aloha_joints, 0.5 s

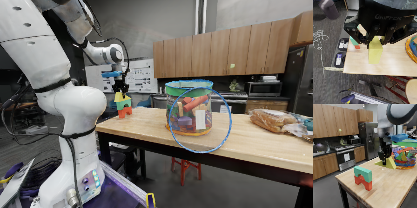R joints 13 -24 14 -139 5 117 12, 375 198 197, 0 -2 -100, 22 -98 2, 36. Camera -163 -468 308, 81 55 -21, 55 -83 -4
[0.226, -0.412, 0.252, -2.430, 0.081, 2.045, 0.207, 0.41]

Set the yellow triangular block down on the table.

[0.226, -0.285, 0.260, -2.683, 0.090, 2.434, 0.177, 0.00]
